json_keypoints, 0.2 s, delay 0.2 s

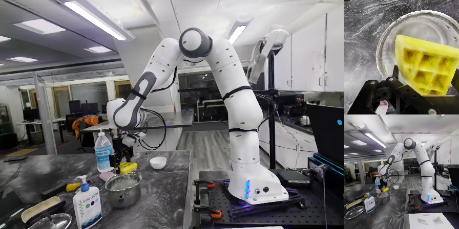R 553 -66 154, 0 -1 -100, 32 95 -1, 71. Camera 198 729 516, 12 -98 -13, -99 -11 -8
{"arm": {"points": [553.3, -65.0, 273.6, 538.8, -109.3, 154.0, 568.2, -22.7, 153.3]}}

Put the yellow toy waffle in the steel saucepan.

{"arm": {"points": [559.3, -60.2, 269.2, 550.6, -83.6, 149.1, 567.0, -35.4, 149.3]}}
